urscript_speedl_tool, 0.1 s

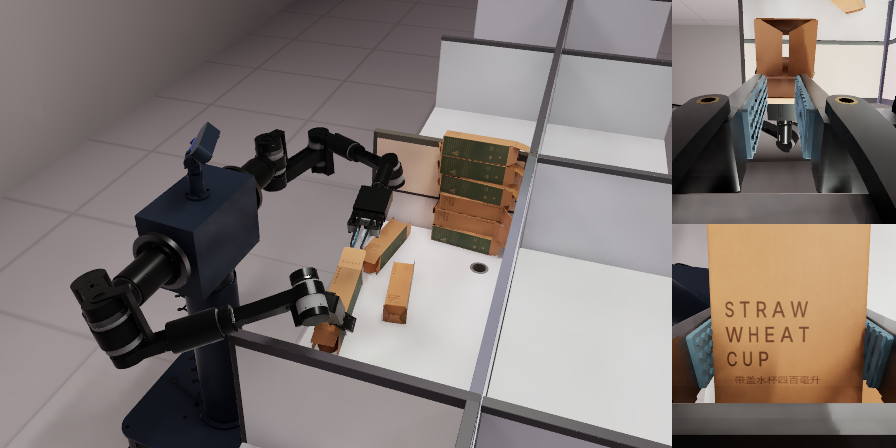R -9 1118 1183, 16 85 50, 96 -1 -30, 61. L 59 1033 1416, -29 22 -93, 95 0 -30, 19. Base. Head 23 42. Camera 1304, 0 56 83, 100 0 0

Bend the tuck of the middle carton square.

speedl(in_tool([0.000, 0.000, 0.000, 0.00, 0.00, 0.00]), a=5) # right
rq_move(73) # right
speedl(in_tool([-0.048, 0.004, 0.036, 0.02, -0.01, 0.08]), a=5) # left
rq_move(195) # left
set_base([0.000, 0.000, 0.00])
set_head([0.00, 0.00])
